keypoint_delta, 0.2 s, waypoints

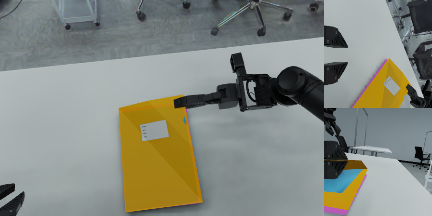R 50 679 303, -98 17 -8, 16 98 15, 1. L -351 611 37, 44 62 65, 83 0 -56, 29. Camera 770, 0 92 39, 100 0 0

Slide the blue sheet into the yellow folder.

R503518501502513502501503502 L500500500504500498497500503
